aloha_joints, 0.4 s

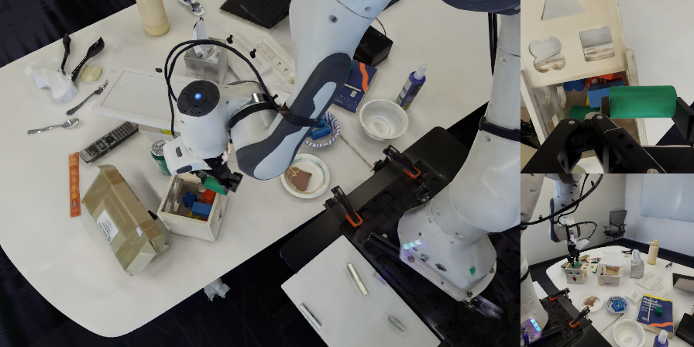R joints -5 31 38 -132 -43 151 -49, 414 310 189, 4 -2 -100, -89 -45 -3, 60. Camera 60 470 978, 35 -30 -89, -63 -78 1
[-0.095, 0.534, 0.671, -2.299, -0.758, 2.633, -0.860, 0.68]

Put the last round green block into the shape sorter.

[0.017, 0.716, 0.689, -2.061, -0.747, 2.506, -0.998, 0.23]
